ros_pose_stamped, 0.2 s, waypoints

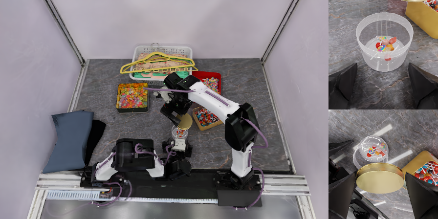R 271 -48 134, 6 23 -97, 86 -51 -7, 82. L 192 -42 23, 99 -11 -12, -11 -99 -1, 84. Camera -182 -24 989, 50 5 -87, 3 -100 -4
right_pose: {position: {x: 0.2706, y: -0.0480, z: 0.1343}, orientation: {x: -0.864, y: -0.488, z: -0.083, w: 0.087}}
right_gripper: {position: 0.0818}
left_pose: {position: {x: 0.1923, y: -0.0415, z: 0.0231}, orientation: {x: 0.747, y: -0.046, z: 0.662, w: 0.033}}
left_gripper: {position: 0.0840}

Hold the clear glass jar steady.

right_pose: {position: {x: 0.2707, y: -0.0482, z: 0.1343}, orientation: {x: -0.865, y: -0.488, z: -0.083, w: 0.087}}
right_gripper: {position: 0.0696}
left_pose: {position: {x: 0.2098, y: -0.0468, z: 0.0240}, orientation: {x: 0.751, y: -0.047, z: 0.657, w: 0.038}}
left_gripper: {position: 0.0850}
